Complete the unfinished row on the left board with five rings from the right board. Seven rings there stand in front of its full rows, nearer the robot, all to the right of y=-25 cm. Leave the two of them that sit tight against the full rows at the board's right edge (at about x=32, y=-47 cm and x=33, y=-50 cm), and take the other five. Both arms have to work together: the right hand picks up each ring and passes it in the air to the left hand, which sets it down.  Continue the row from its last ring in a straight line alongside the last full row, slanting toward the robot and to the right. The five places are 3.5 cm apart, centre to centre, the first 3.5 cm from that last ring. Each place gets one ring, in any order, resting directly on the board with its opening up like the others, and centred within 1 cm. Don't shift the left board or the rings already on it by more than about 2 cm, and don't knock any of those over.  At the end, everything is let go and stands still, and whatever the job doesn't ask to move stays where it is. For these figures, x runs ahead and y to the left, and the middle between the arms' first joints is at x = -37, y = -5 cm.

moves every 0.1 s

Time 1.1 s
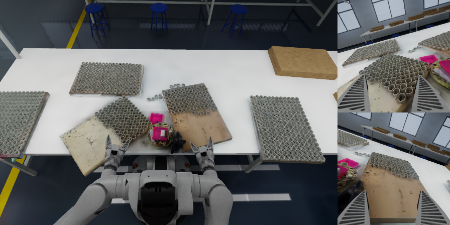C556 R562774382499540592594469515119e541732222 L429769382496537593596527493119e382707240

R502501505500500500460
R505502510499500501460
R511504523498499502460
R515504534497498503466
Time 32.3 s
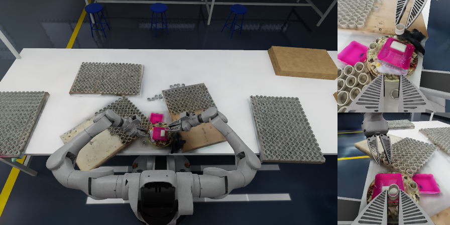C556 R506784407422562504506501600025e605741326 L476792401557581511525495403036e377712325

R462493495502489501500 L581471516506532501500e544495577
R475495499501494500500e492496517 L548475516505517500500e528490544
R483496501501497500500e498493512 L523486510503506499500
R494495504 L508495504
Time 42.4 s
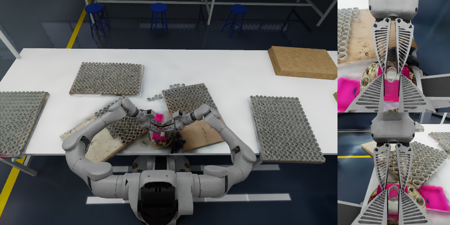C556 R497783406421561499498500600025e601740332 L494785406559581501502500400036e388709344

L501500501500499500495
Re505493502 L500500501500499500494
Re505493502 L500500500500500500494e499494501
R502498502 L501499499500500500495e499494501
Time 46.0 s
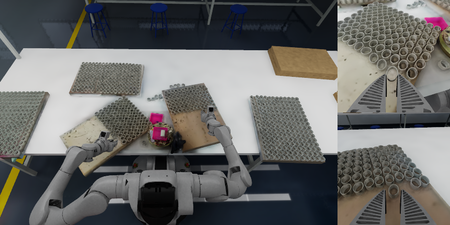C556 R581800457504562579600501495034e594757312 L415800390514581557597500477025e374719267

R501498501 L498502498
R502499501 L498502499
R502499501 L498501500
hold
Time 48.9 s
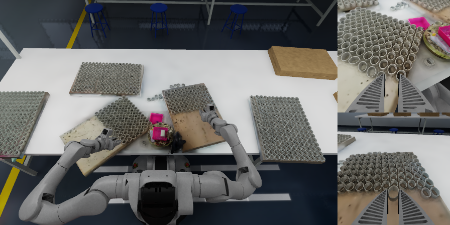C556 R571789451482560578598501522025e605749309 L424795390526581552590499457034e370706274

R452490455498471499500 L549481510501524501505
R450493457499471498500e523475483 L551483515501523501500
R449494459499472498500e516479490 L551484517501523501500
R446495460499472500500 L551485519502524501500
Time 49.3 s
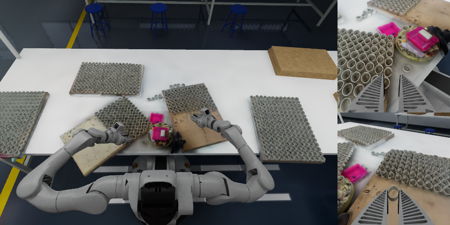C556 R550784435453561564581500559025e614739304 L445791393541582539572497431037e369695291

R446494462500471500500 L551486519502524501500
R445496462500471499500 L554476529505526500500e504532559
R446491468501471499500e497499520 L566468536506531500500e509549571
R445487473502471500500e489509529 L583467536506536499500e518552588
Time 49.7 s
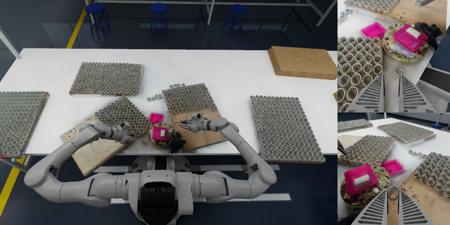C556 R528786417432563538549501587025e615735309 L454793394548583530559495419037e370699303

R441486476502472501500 L599465537506541499500e529545604
R443486482502472502500 L605465536506544500500e539531612
R446485487503472502500 L605465532506546501500e548516613
R455485496503477502500 L591468526506541502500e548502599
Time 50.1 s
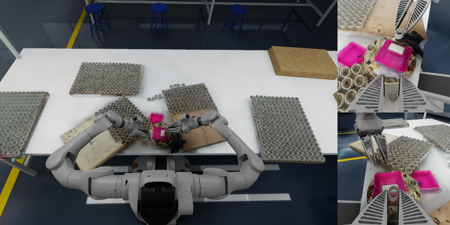C556 R507785406422562508512502599025e607740323 L477792400558581511527494404037e377711325

R461487500503482502500 L573471522507535502500e545491579
R473491503502489501500 L545475518507520500500e529488546
R481493503502495501500 L523484512504507499500
R491495502 L508495504
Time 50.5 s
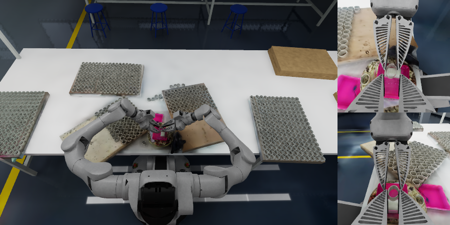C556 R498783406421561499499500600025e600742332 L493785405559581501504499400037e387709343

R497498500e502495503 L504498501
Re503494503
R499497501
R498497500
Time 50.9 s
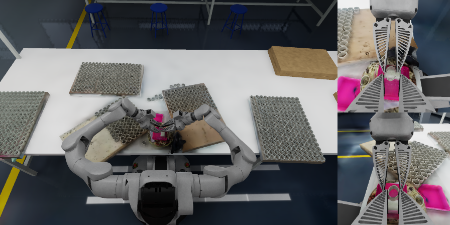C556 R497783407421562499499500600025e601741332 L493785406559581501503499400037e387709344

R498498499
R498498499
hold
hold
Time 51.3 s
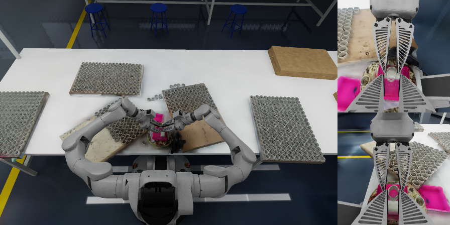C556 R497782406421561499499500600025e601741332 L494785406559581501503499400037e387709344

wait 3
L501500501
L502499501
L502499501500500500495
L501500501500500500495
Re504493503 L500501501500500500494
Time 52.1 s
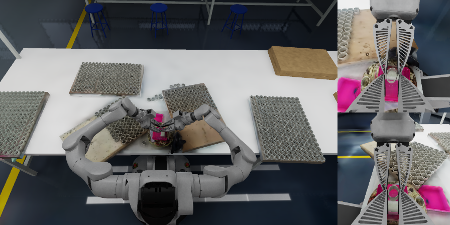C556 R497783406421561499499500600025e601740332 L494785406559581501503499400032e388709344

Re504493503 L500500500500500500494e499494501
R502498502 L500499500500500500495e499494500
L500497501500500500494
R500501500500499500514 L500500499500500500494
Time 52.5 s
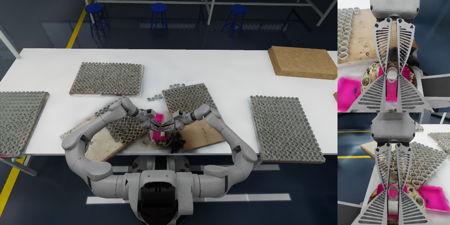C556 R497782406421561499498500600026e602739333 L494785406558581501503500400026e388708345

R500501500500500500510 L500501499500500500494
R500501500500500500505 L500501499500500500495
L500501499500500500507
hold
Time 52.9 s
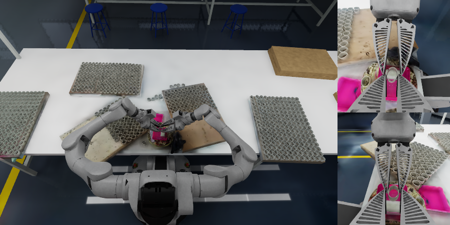C556 R497782406421561499498499600034e602739333 L494785406558581501503500400025e387707344

hold
R505500500499501500500 L495499500500499500500
R509500500 L489498500500498500500
R519498500500504500500 L473498498500490500500
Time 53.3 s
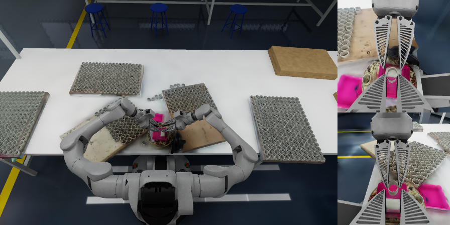C556 R499782407421561500500500600034e604738331 L491783406559581504506500400025e385706341

R527496498500506500500 L460500494500484500500
R533497494500507499500 L444508484499478501500
R534496493499507499500 L435511478498474502500
R534496492499507499500 L429519472497473503500
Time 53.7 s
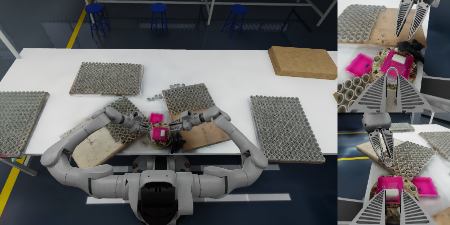C556 R511778406421561508509499600034e612732323 L472780403557579523537501407025e373702321

R533496492499507499500 L428522469497473503500
R531499491499506499500 L429524468497474503500
R528501491499505499500 L428529457495470501500e493550409
R520503493499504499500 L415535448494463500500e496567393
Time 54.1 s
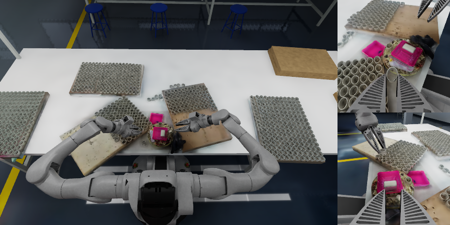C556 R522775405422561514518500598034e619725315 L459781400550578536554504416025e370700301

R513504494e503501487 L395539443493456500500e502569376
R505503496e497511492 L378546442493450501500e510563370
R501510493 L372552441492448502500e519553373
R501508496 L391557446491455502500e522538399
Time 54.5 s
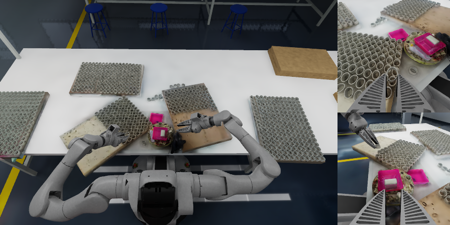C556 R524775404422561515518500598034e619726312 L431788390531578555586503448025e372718274

R502504499 L430555456491468501500e520522438
R502503500e494515497 L477533481495485499500
R502503500e493517497 L496516498499494499500
R498506496 L498506503e497493502
